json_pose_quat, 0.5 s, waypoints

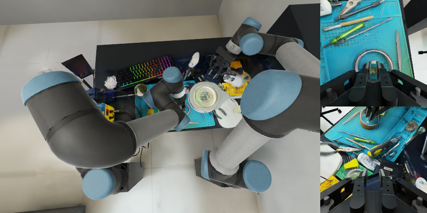R 524 -253 116, -32 38 -87, 76 64 0, 26. L 356 -77 47, -21 -27 -94, -98 12 18, 13. Camera 75 56 898, 32 0 -95, -5 -100 -2
{"right": {"position": [0.524, -0.253, 0.116], "rotation": [0.235, -0.408, -0.876, -0.107], "gripper": 0.026}, "left": {"position": [0.356, -0.077, 0.047], "rotation": [0.169, 0.664, -0.728, 0.029], "gripper": 0.013}}

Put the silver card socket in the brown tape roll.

{"right": {"position": [0.524, -0.254, 0.116], "rotation": [0.234, -0.409, -0.875, -0.106]}, "left": {"position": [0.350, -0.078, 0.030], "rotation": [0.171, 0.663, -0.728, 0.025], "gripper": 0.000}}
